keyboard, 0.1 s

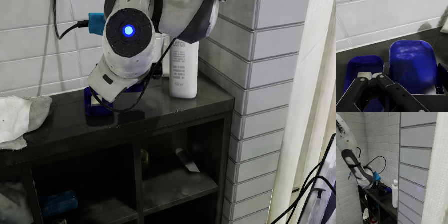R -91 378 797, -11 60 80, 99 3 11, 71. Camera 738, 0 51 86, 100 0 0

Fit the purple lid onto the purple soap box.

> a8 s1 k1 q1 j1 x41
